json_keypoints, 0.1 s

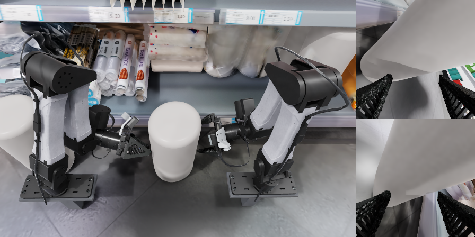R 165 -119 23, 2 94 -35, 70 23 67, 94. L 121 57 21, -16 -95 -27, -61 -12 78, 94. Camera -252 -15 721, 58 -5 -81, -3 -100 4
{"right": {"points": [162.2, -232.0, 64.4, 124.8, -132.7, -15.4, 204.7, -106.2, 61.4]}, "left": {"points": [139.9, 171.1, 53.5, 86.2, 50.1, 65.3, 155.9, 64.2, -23.9]}}

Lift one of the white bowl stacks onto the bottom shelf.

{"right": {"points": [162.4, -232.0, 64.6, 125.1, -132.5, -15.2, 204.8, -106.1, 61.9]}, "left": {"points": [139.9, 171.1, 53.5, 86.1, 50.2, 65.4, 155.7, 64.2, -23.8]}}
